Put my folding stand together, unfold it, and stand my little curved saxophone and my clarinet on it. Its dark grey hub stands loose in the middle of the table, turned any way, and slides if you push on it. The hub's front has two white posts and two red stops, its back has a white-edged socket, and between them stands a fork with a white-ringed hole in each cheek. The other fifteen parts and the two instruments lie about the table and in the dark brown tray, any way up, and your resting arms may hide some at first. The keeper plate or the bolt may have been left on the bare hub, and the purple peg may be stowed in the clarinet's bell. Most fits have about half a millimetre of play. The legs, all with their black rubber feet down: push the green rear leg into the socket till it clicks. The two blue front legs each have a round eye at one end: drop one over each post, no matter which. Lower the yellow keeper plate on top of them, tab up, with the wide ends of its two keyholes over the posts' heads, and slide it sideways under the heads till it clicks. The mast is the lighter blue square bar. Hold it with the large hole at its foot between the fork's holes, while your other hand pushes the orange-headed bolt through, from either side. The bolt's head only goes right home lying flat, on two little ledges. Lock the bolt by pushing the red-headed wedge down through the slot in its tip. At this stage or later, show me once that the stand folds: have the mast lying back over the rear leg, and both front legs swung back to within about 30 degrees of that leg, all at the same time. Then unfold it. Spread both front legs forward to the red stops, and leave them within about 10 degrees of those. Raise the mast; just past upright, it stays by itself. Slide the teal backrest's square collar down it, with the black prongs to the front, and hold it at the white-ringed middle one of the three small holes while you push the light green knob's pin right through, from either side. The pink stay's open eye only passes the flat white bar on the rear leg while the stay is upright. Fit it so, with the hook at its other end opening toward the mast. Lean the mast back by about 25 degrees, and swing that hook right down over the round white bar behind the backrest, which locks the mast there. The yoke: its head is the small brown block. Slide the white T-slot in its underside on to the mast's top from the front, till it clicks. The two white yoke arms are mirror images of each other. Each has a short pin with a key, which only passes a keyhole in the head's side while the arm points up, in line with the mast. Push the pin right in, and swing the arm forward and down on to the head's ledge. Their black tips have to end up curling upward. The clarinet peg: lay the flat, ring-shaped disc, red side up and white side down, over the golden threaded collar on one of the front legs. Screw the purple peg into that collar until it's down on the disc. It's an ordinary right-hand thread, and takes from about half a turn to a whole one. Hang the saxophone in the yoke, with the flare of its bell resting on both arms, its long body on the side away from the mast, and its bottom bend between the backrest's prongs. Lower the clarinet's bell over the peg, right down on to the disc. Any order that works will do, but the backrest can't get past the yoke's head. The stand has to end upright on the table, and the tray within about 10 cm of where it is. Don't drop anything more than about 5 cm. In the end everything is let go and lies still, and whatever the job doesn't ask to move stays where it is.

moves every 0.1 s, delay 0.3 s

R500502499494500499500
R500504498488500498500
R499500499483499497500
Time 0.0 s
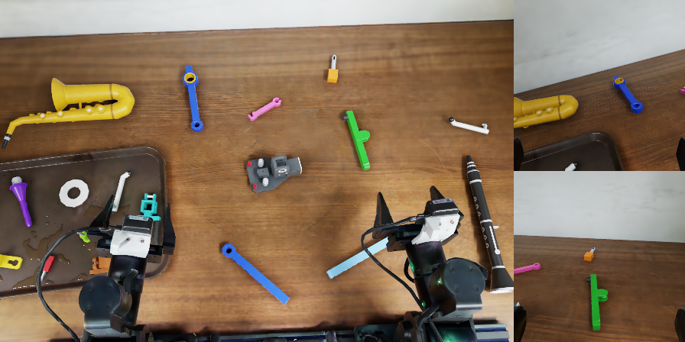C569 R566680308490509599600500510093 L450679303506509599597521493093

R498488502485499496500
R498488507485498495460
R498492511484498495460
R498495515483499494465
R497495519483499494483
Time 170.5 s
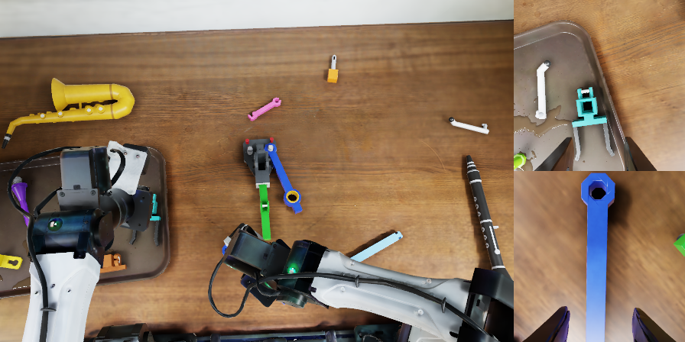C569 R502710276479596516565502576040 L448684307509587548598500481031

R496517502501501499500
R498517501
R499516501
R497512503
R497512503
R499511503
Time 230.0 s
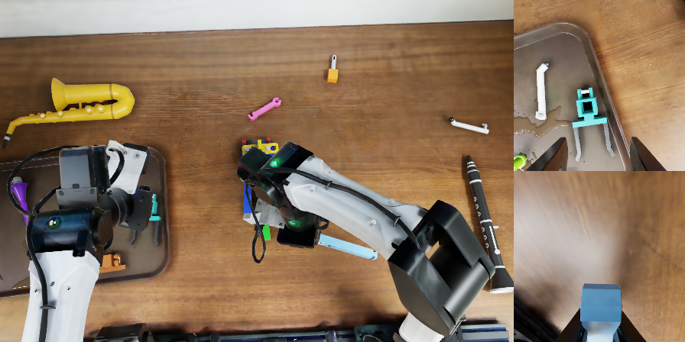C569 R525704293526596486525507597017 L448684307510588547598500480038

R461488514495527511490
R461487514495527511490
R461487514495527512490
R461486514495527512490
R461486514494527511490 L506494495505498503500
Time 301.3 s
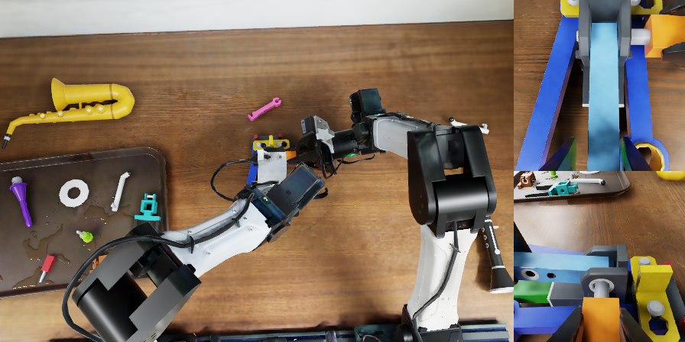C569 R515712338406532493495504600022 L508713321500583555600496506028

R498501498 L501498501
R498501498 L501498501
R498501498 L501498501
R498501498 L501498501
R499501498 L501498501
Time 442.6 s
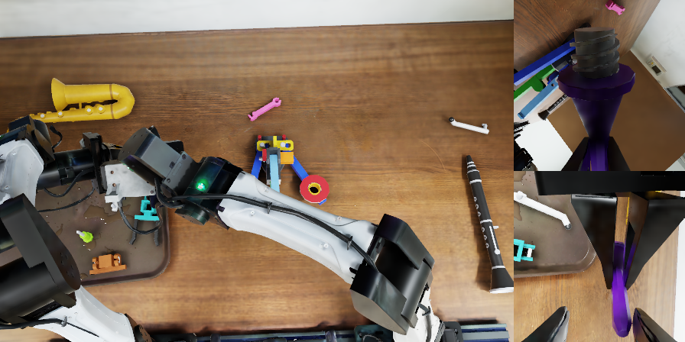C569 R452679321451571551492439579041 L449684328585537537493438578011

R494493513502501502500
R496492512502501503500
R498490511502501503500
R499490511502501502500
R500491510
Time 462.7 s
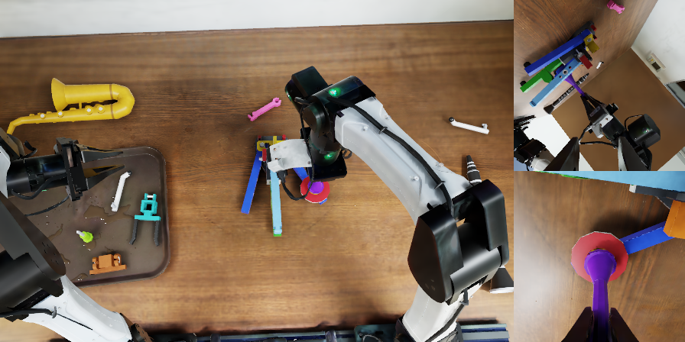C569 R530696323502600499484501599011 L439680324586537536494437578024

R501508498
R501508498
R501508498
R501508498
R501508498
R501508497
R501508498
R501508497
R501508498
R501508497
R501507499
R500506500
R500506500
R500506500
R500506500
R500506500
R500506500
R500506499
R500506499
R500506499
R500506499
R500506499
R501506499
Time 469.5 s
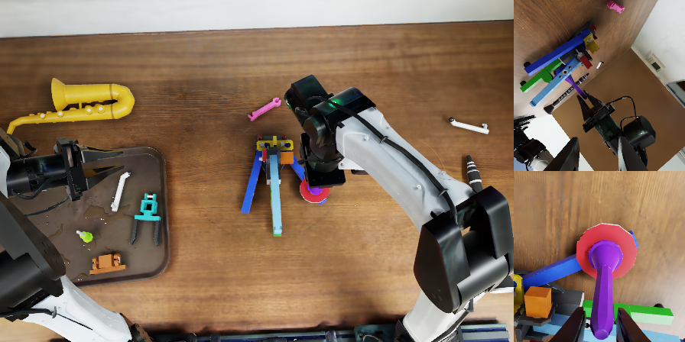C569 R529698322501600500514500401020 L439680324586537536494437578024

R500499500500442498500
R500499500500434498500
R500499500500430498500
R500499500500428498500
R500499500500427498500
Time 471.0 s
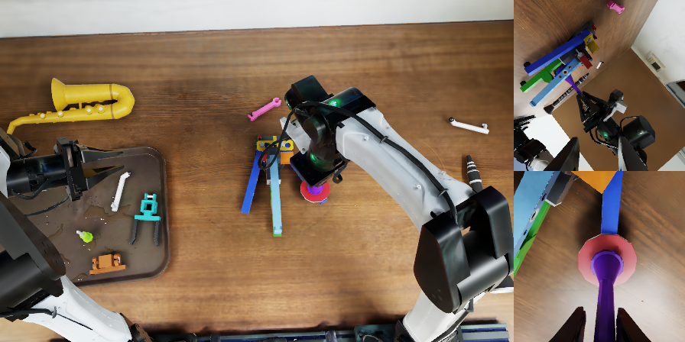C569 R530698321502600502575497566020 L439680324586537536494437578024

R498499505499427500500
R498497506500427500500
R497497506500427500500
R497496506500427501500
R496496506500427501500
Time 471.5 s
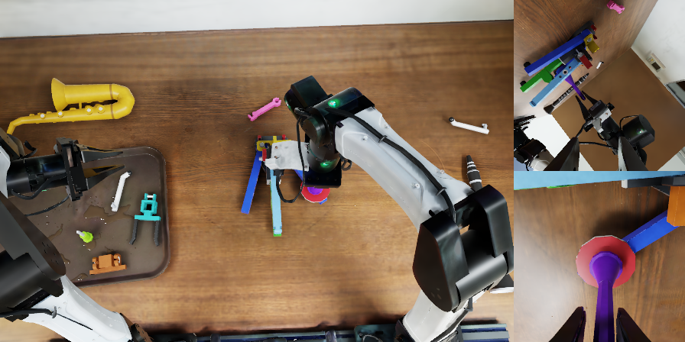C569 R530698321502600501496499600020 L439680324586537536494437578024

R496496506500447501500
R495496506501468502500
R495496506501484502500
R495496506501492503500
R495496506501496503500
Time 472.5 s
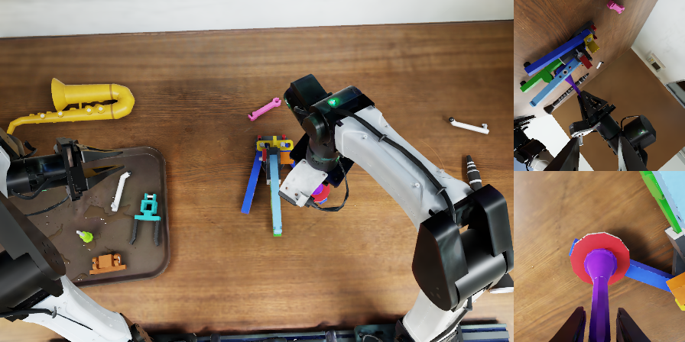C569 R530698322502600501418501557020 L439680324586537536494437578024

hold
R499500501500501501495
R499500501500501500495
R499500500500501500495
R499500500500501500495
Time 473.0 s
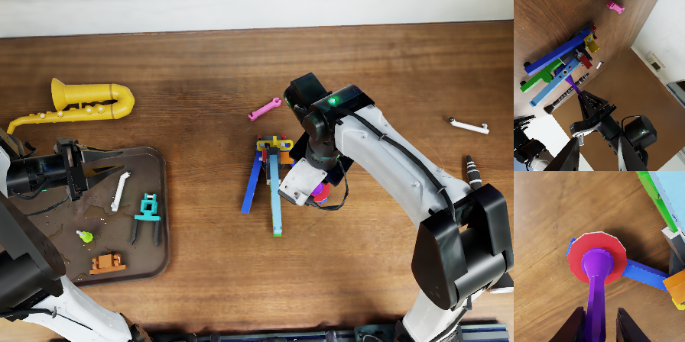C569 R530698323501600501418500557019 L439680324586537536494437578024

R500500500500501500495
R500500500500501500495
R500500500500501500495
R499500500500501500495
R500500500500500500509
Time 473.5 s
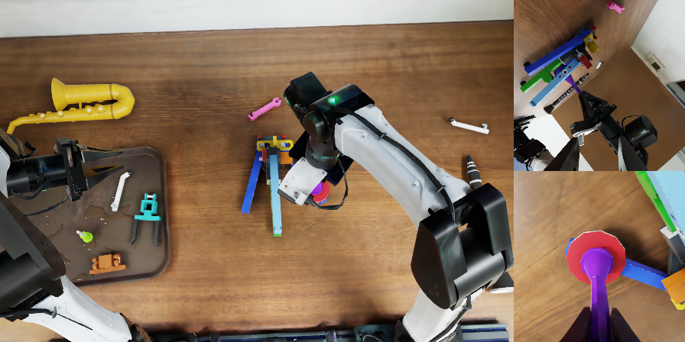C569 R529698323501600501418500558012 L439680324586537536494437578024

hold
hold
hold
R500500500500520501500
R500500500500541501500
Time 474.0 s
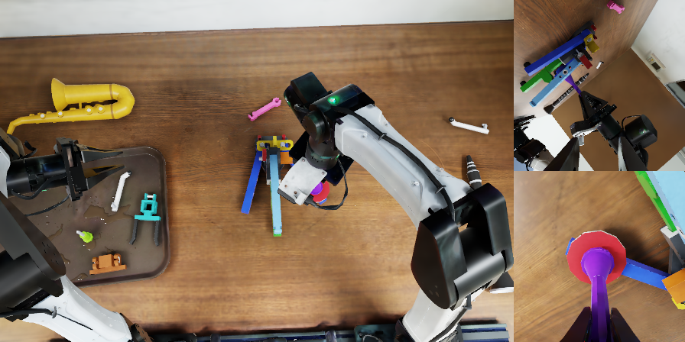C569 R529698323501600501419500558012 L439680324586537536494437578024

R500500500500557502500
R500499500501566502500
R500499500501570502500
R501499500500573502500
R501499501501574502500
R501499502501574502500
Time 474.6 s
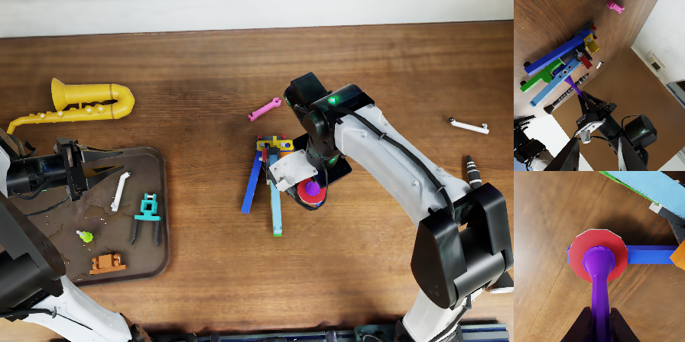C569 R529698322501600501458500591012 L439680324586537536494437578024

R502499502502575502500
R502499502502575502500
R502499502502575502500
R503500502502575502500
R504499502502575501500
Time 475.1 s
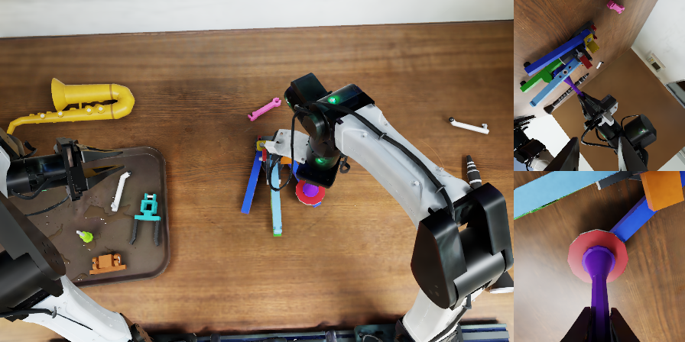C569 R529698321501600500543499590012 L439680324586537536494437578024

R504499501502575501500
R505499502502575500500
R505499501502575500500
R505499501502576500500
R506499501502576500500
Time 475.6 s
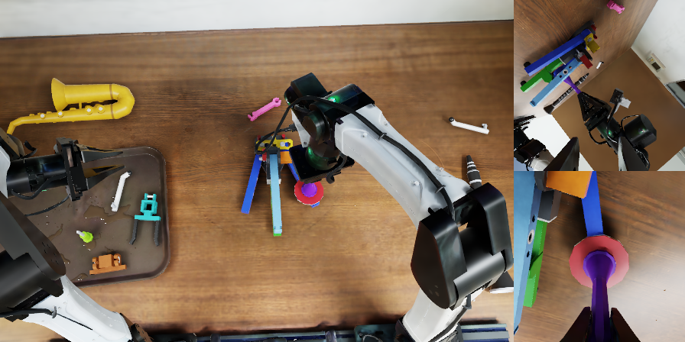C569 R528698321501600499597500524012 L439680324586537536494437578024

R506500501502575500500
R505499500502575500500
R505499500502575500500
R505499500502575500500
R504499500503554499500
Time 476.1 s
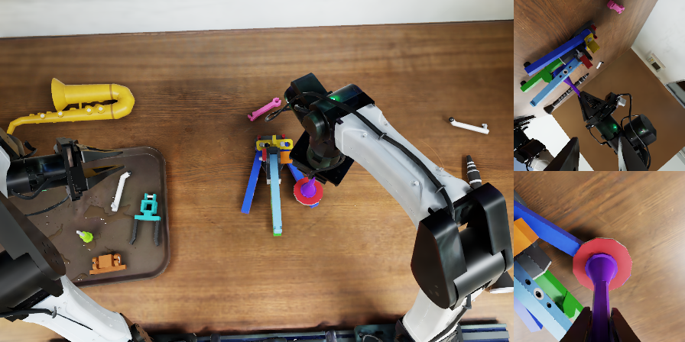C569 R528698321501600498579498439013 L439680324586537536494437578024

R504499500503534499500
R504499500503518498500
R504499501503510498500
R504499501503505498500
R504499501503503498500
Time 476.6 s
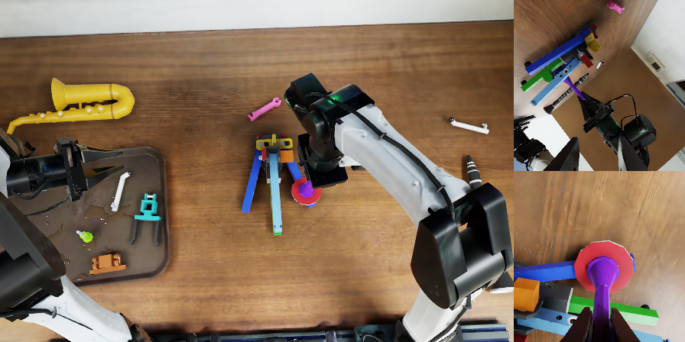C569 R528698321500600497524497403012 L439680324586537536494437578024

R504499501503502498500
R504498501503500498500
R503497502503500498500
R502497502503499499500
R502497501
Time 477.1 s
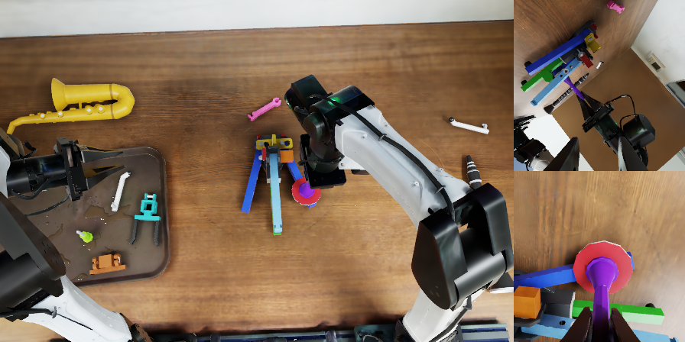C569 R529698321501600497516497401012 L439680324586537536494437578024

R501498501
R500498501
R499498500
R499498500
R499498500
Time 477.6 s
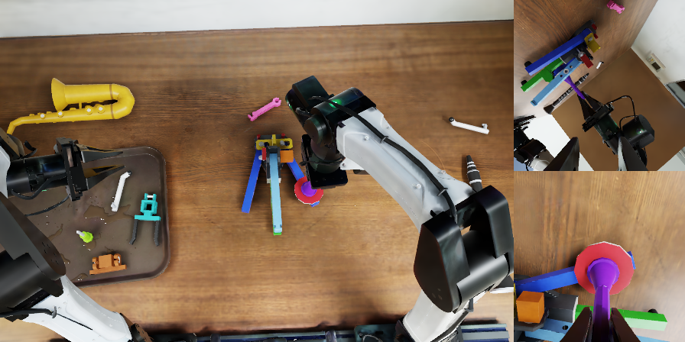C569 R530698321503600500516499401012 L439680324586537536494437578024

hold
R499498500
hold
hold
hold
R499499500499500500516
R499499499499500500516
R499500499499500500509
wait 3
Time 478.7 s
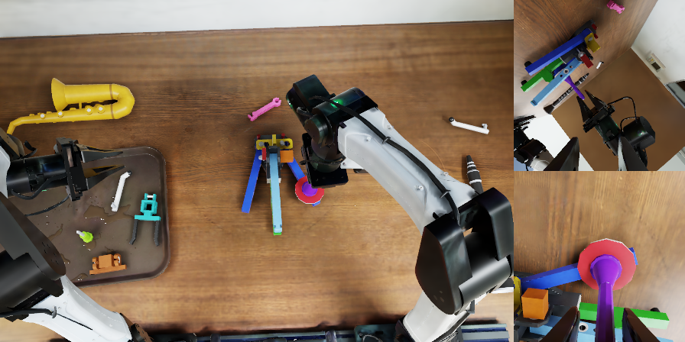C569 R530697322502600501516501401028 L439680324586537536494437578024

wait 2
R500502500
R500503499
R500503499
R500503499
R500503499
R500502499
R500503499
R500502499
R500502499
R500502499
R500502499
R499502500500495500500
R499502500500491500500
R499503500500487500500
R499503499500484500500
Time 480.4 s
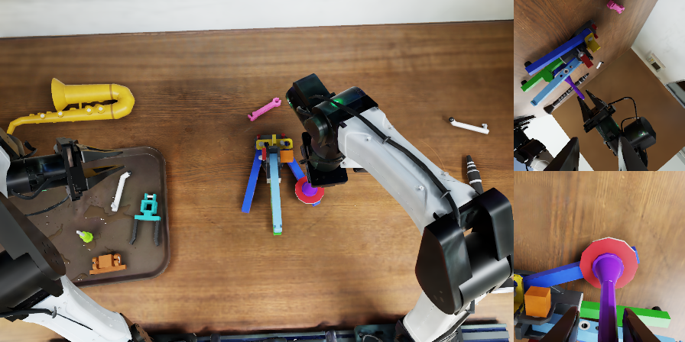C569 R529697322502600502516501401028 L439680324586537536494437578024

R499504499500483499500
R499505499500482499500
R499506499500482499500
R500506498499481499500
R500507497499481499500
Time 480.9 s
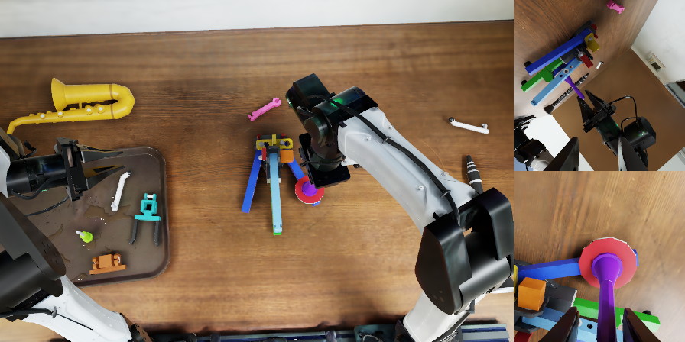C569 R529697322501600502531501405028 L439680324586537536494437578024

R500508496499481499500
R500508496499481499500
R501509495498481499500
R501509495498481498500
R501510495498481498500
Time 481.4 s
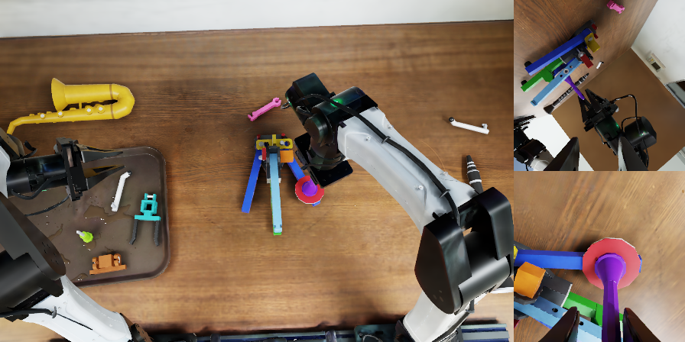C569 R528697323501600503550502413028 L439680324586537536494437578024

R501510495499482498500
R501510495499482499500
R502510494498481499500
R501509494498481499500
R501509494498481498500
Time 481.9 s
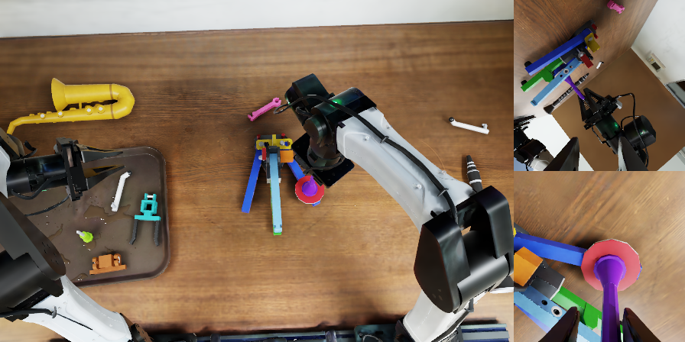C569 R528698323500600503567502426028 L439680324586537536494437578024

R501510494498481498500
R502510495498481498500
R502510494499481499500
R501510494499481499500
R501509494498481499500
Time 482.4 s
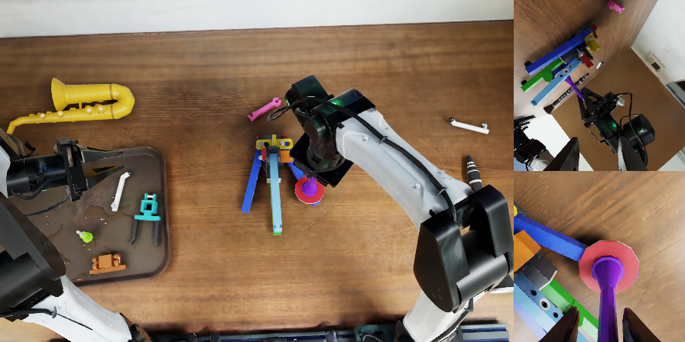C569 R528699323500600503581501442028 L439680324586537536494437578024

R501508495499481499500
R501508495499481499500
R501509495498482499500
R501509494498482498500
R501510494498482498500
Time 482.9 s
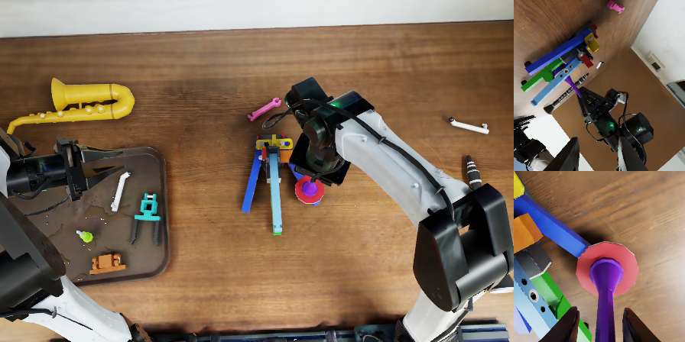C569 R528700322500600503592501461028 L439680324586537536494437578024

R501509495498481499500
R501509494498481499500
R501510494499481499500
R501510495499481499500
R501510494498481499500
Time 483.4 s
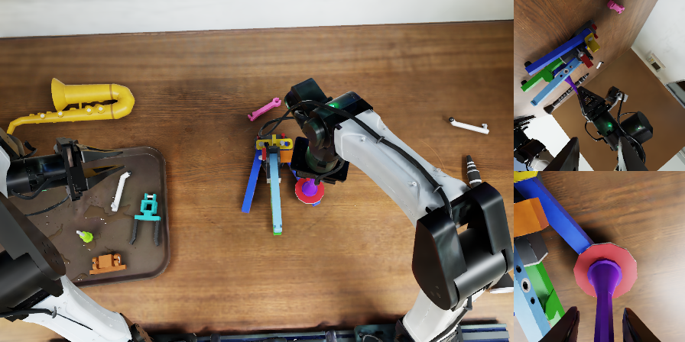C569 R528701322500600502598500480028 L439680324586537536494437578024

R501508494498486499500
R501508494498491499500
R501507495498495499500
R501507495498497499500
R501507495
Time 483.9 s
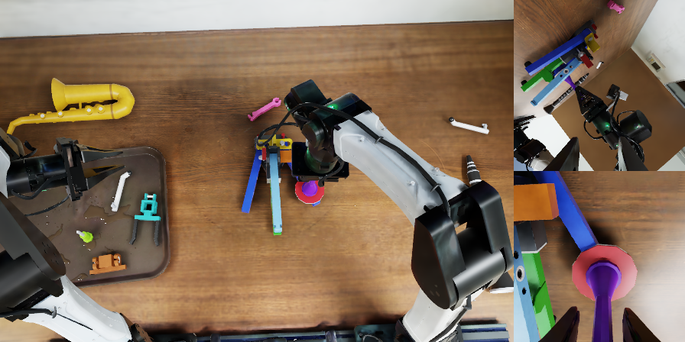C569 R528702322500600502600500500028 L439680324586537536494437578024

R501506495
R501505495
R500504497
R499502498
hold
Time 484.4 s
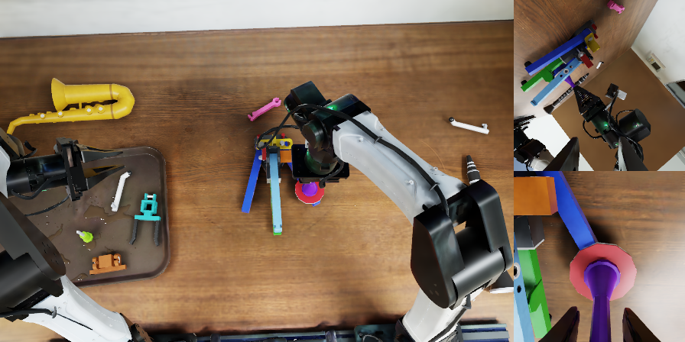C569 R528703322500600501600500503028 L439680324586537536494437578024

hold
hold
hold
hold
R500500500500500500495
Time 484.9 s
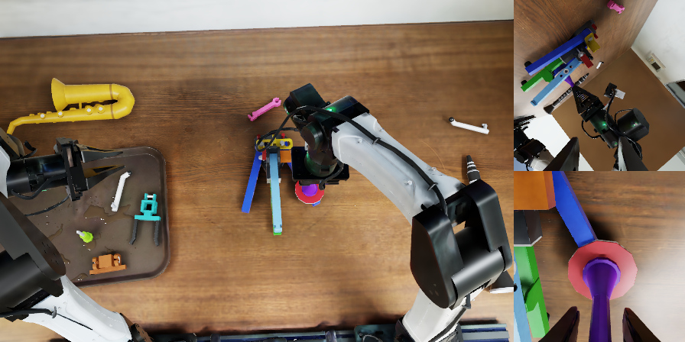C569 R528704321501600500600499503028 L439680324586537536494437578024

R500500500500500500495
R500500500500500500495
R500500500500500500495
R500500500500500500495
R500500500500500500495
R500500500500500500495
R500500500500500500495
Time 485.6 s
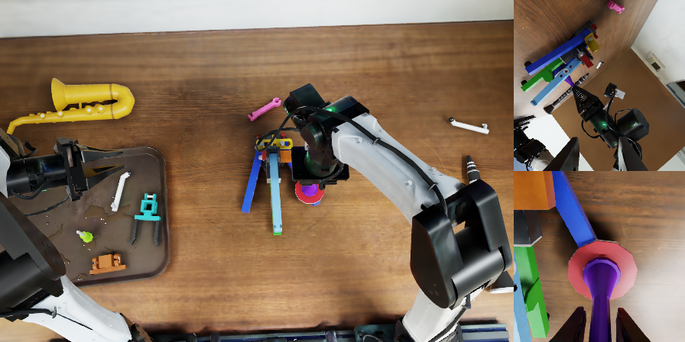C569 R528704321501600500600499503019 L439680324586537536494437578024

R500500500500500500495
R500500500500500500495
R500500500500500500495
R500500500500500500495
R500500500500500500509
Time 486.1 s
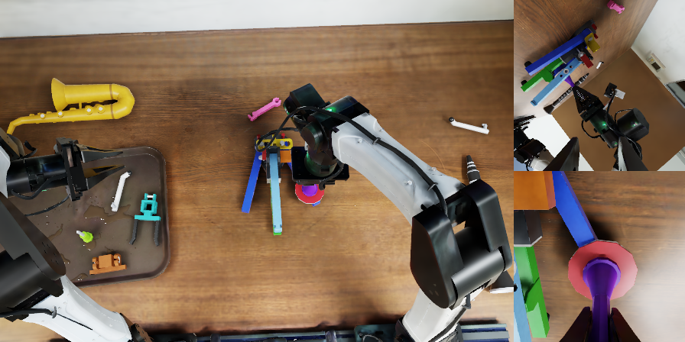C569 R528704321501600500600499503012 L439680324586537536494437578024

hold
hold
hold
R500500500500514501500
R500500500500527501500
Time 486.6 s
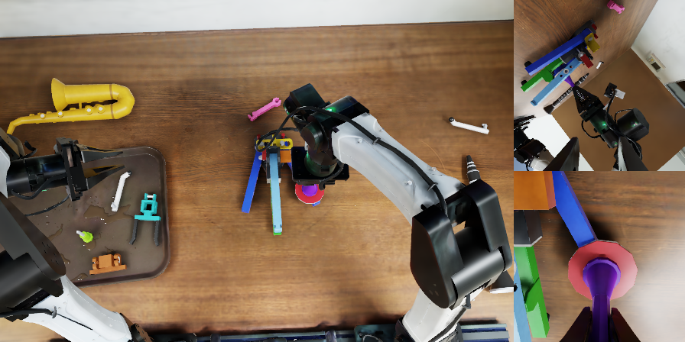C569 R528704321501600500600499503012 L439680324586537536494437578024

R500500500500539501500
R500500500500545501500
R500499500500548501500
R500499499499549501500
R500499500499550501500
R500499500500550501500
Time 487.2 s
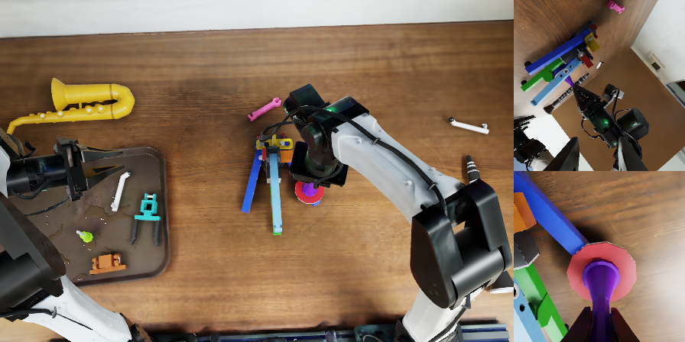C569 R528704321501600501596499471012 L439680324586537536494437578024

R500499500500551501500
R501499500499551501500
R501499500499551501500
R501498501500551501500
R501498501500538501500
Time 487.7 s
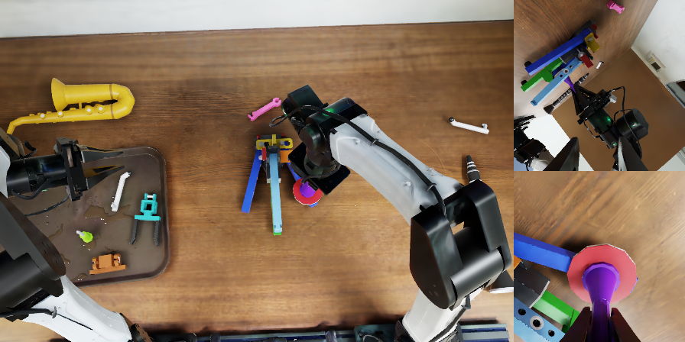C569 R528704321501600500566499425013 L439680324586537536494437578024

R501498501500524500500
R502498502501514500500
R502498503501509499500
R503498503501506499500
R503498503501505499500
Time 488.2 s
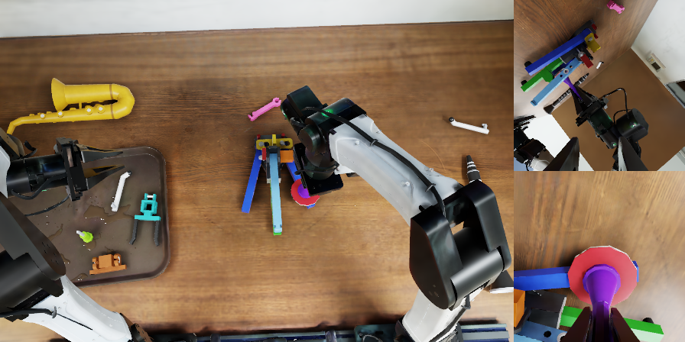C569 R527704320500600498527498404012 L439680324586537536494437578024

R503498503501503499500
R503498503
R502498503
R502498502
R501498502
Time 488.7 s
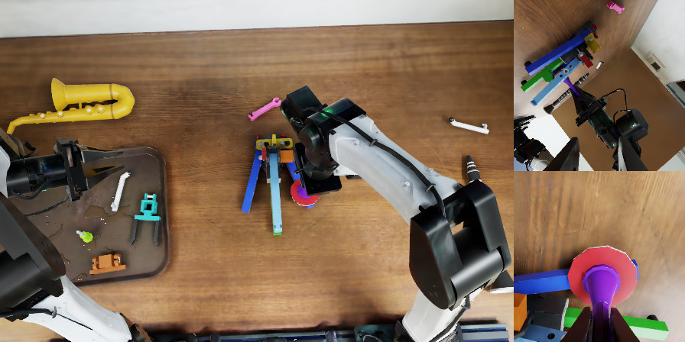C569 R527704320500600498522498402012 L439680324586537536494437578024

R501498503
R501498503
R501498503502500500525
R500498503502500500525
R499498501500500500512
R498499500
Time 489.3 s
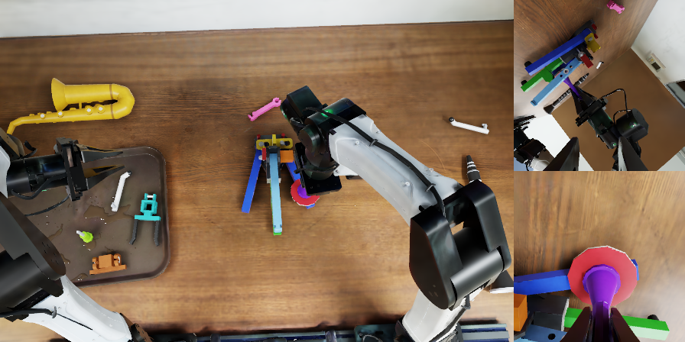C569 R527704320500600499521498402018 L439680324586537536494437578024

R497499500
R498500500
R498500499
R498500499
R498500499
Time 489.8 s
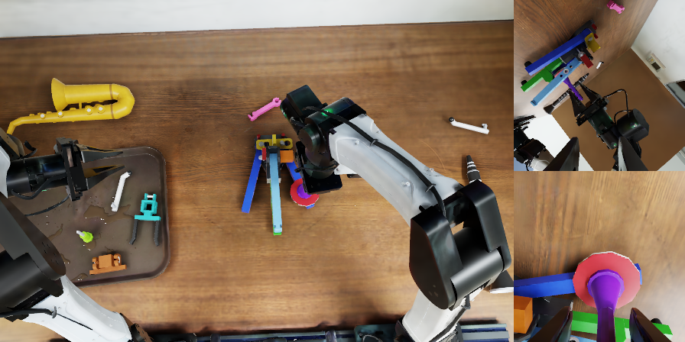C569 R528704321502600500521500402036 L439680324586537536494437578024

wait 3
R499500500500479500500
R500500500501459500500
R500500500501442499500
R501500498501434498500
R501500499501430498500
R502501499501428498500
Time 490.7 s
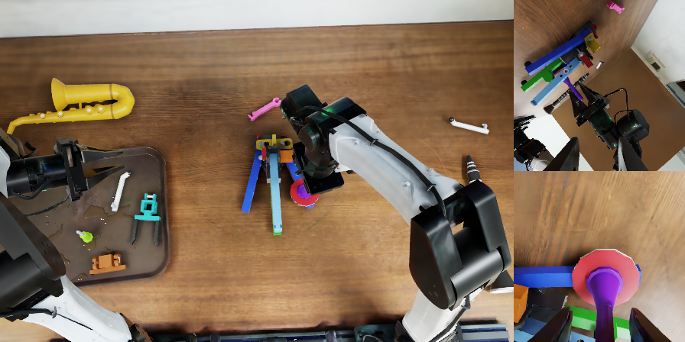C569 R527704321501600500540500408036 L439680324586537536494437578024

R502500499501426498500
R502500499501426498500
R502500499501426498500
R503500500501426498500
R503500500500446499500
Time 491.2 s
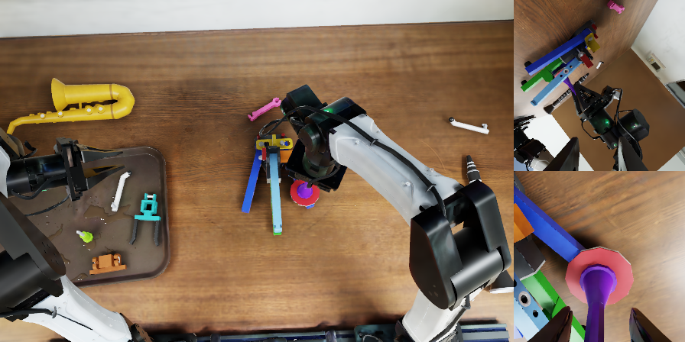C569 R527704321501600501595500468036 L439680324586537536494437578024

R503501500500466499500
R503501501500483500500
R503501501500491500500
R504501500500495500500
R504501500
